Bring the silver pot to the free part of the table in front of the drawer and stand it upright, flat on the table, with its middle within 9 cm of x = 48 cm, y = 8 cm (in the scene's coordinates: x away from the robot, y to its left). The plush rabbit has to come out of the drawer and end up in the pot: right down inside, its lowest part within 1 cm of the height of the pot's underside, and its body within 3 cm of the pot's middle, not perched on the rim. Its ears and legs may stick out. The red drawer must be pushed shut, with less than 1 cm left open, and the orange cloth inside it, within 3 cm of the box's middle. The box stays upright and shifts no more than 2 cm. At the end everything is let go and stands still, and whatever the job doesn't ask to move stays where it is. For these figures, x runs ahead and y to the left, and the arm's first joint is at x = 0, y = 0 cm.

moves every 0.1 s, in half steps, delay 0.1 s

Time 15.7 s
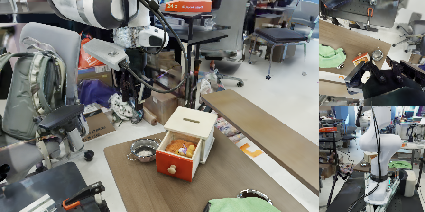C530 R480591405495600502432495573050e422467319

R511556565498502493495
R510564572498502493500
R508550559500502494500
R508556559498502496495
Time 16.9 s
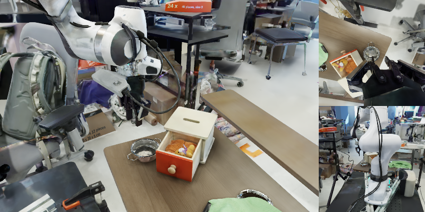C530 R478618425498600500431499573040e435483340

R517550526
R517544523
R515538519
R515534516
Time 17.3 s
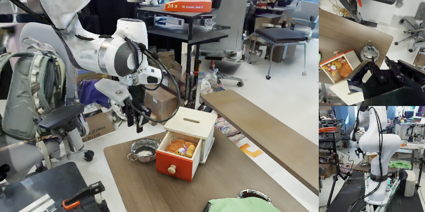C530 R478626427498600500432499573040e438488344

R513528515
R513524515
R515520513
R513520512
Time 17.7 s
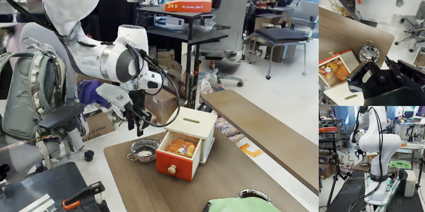C530 R478630428498600500432499573040e439491346

R513520512
R512516511
R513510509
R512504508
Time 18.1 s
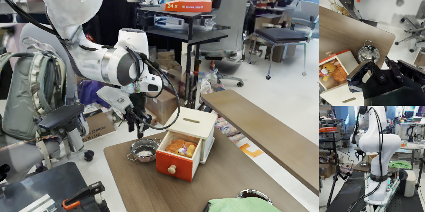C530 R479633429498600500432499573040e440492348

R513502506
R513500506
R513500506
R509502505
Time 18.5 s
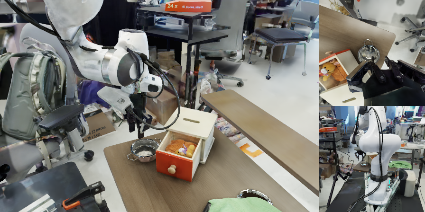C530 R479633429499600500432499573040e440493348

R504502504
hold
hold
hold
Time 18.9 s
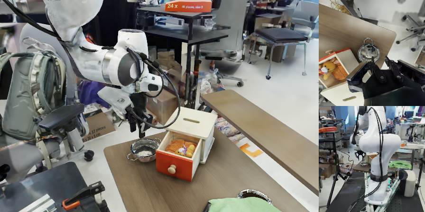C530 R480633430500600500432500573040e440494349

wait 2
R497520503
R496542507
R495552509
R495556509
R498550509
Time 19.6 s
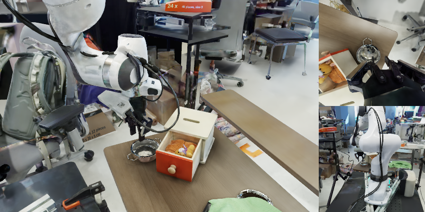C530 R479638431500600500432500573040e440496350

R500542508
R503536506
R503534506
R503524503500500500460
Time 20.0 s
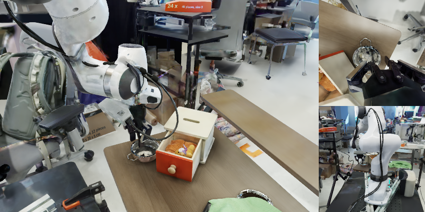C530 R479645431500600500432500573040e441500353

R502514504500500500460
R500506503500500500463
R500500503500500500472
R501498501500500500481
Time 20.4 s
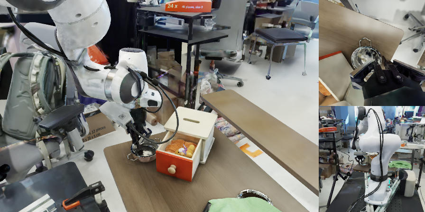C530 R479647431500600500432500573014e442503354

R500498500500500500490
R499500499500500500491
R499500499500500500491
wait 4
R494486495
R490470491
R484456488
R479442484
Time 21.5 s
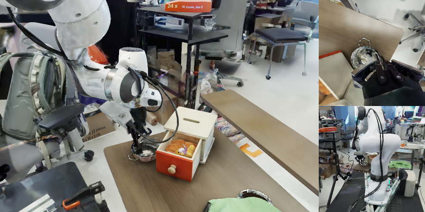C530 R479647432500600500432500573009e442502354

R479446481
R482456478
R485468478
R486478479
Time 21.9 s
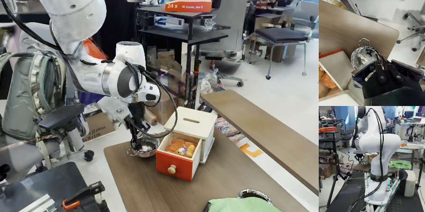C530 R479642432501600501432500573009e440499353

R486482482
R489484485
R491486489
R494490495
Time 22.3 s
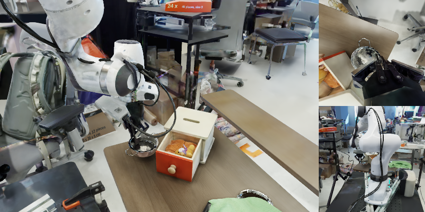C530 R477641430501600500432501573009e440497352

R497494497
hold
R499502504
R499504504
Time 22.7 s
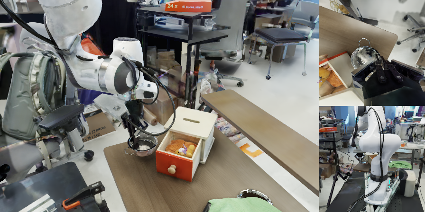C530 R477639429501600500432501573009e439495351

R500504503
R503504503
R503504503
R503504503
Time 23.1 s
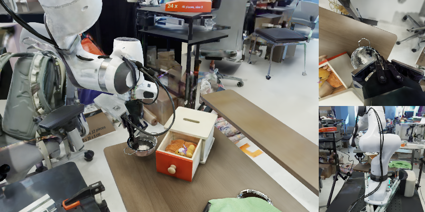C530 R477639429500600500432500574009e439495351

R502504504
R500504503
R500504503
R500504503
R502504504
R502504504
R502504504
R502502504
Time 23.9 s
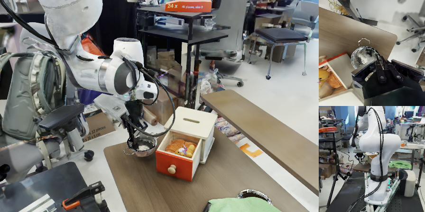C530 R476639429500600500432500574009e439496351

R503502506
R503500506
R503500506
hold
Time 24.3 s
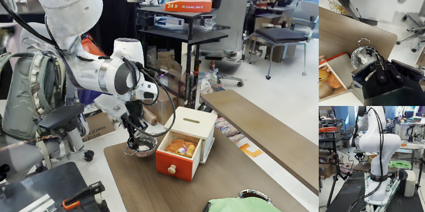C530 R477639430500600500432500574009e439496351

hold
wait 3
R477474468
R453450438
R433426407
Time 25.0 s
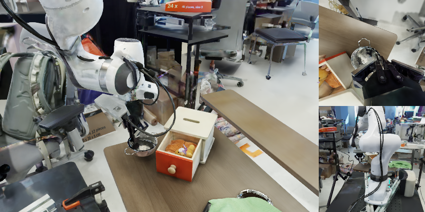C530 R476639429500600500432500573009e439495350

R421404385
R437416402
R454426399
R470438397504506498491
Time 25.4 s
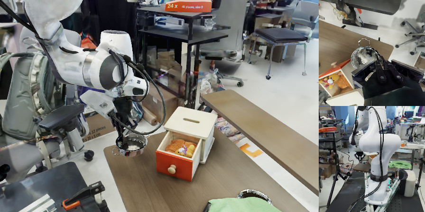C530 R468631419499600498431501573009e434485343

R478448391504506498491
R499460385504510498491
R515468386504514498491
R529476388503518497491
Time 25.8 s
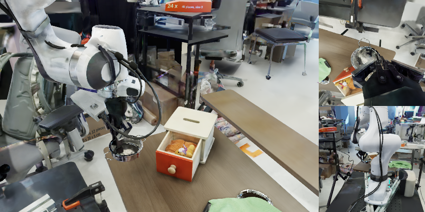C530 R467626407499600498434500575009e431477335

R542486395503518497491
R549492401504518496491
R555498407504518496491
R538496432504512496491
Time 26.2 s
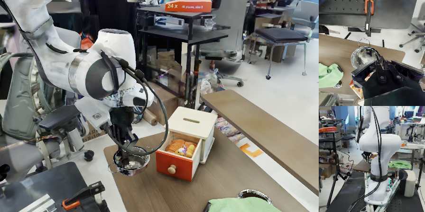C530 R474625393498600498441501581009e431474329

R538500435504512496491
R541502434504512496491
R549508426503514497491
R555528428503520497491
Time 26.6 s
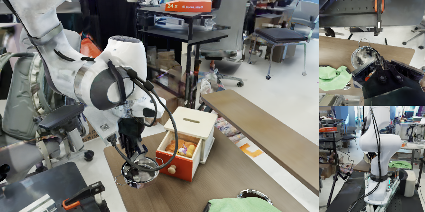C530 R481627384499600498446501584009e434474327

R555546437503526497491
R547558451503526497491
R537566469503524497491
R529564483503520497491
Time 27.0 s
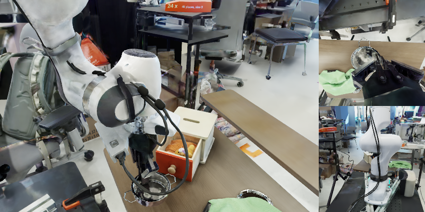C530 R488632375499600499456501590009e438477327

R525556496503518497491
R521540500503516497491
R517532502503512497491
R513526501501510496491
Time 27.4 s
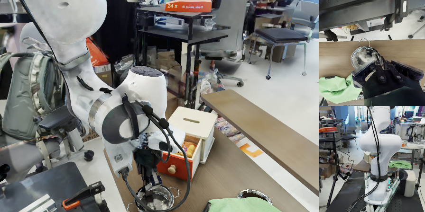C530 R491640374498600499461500592009e443482330

R511524499501508496491
R508522500501508496491
R508522500501508496491
R508518500501508496491
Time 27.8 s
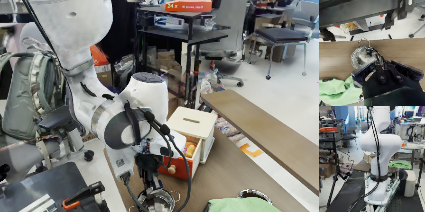C530 R491644374498600499462500592009e446484332

R508516500501508496491
R508514500501506496491
R507508498501506496491
R507506498501506496491
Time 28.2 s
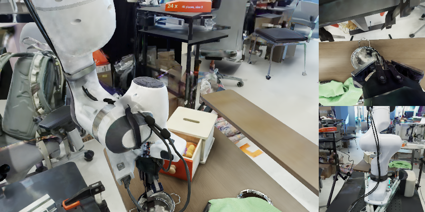C530 R492646374498600499462500593009e447486333

R507502498501506496531
R507500498501506496531
R507500498501506496530
R506500497501506496521
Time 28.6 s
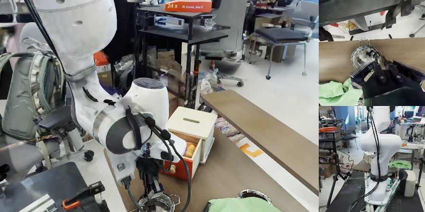C530 R492647374498600499462500593023e447487333

R503500497501506496513
hold
R496500496
R493500496
